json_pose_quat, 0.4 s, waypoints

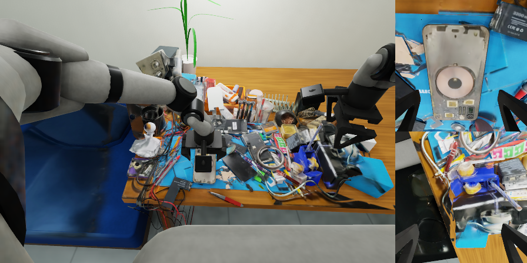R 391 -268 219, 0 0 -100, 97 -26 0, 89. L 433 46 54, -1 -1 -100, 4 100 -1, 83. Base. Camera 65 62 561, 69 0 -72, 0 -100 0
{"right": {"position": [0.391, -0.268, 0.219], "rotation": [0.002, 0.794, 0.608, 0.001], "gripper": 0.089}, "left": {"position": [0.433, 0.046, 0.054], "rotation": [0.006, -0.019, -1.000, 0.003], "gripper": 0.083}, "base": [0.000, 0.000, 0.000]}

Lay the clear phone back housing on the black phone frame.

{"right": {"position": [0.391, -0.268, 0.220]}, "left": {"position": [0.425, 0.042, 0.017], "rotation": [0.005, -0.033, -0.999, 0.003]}}
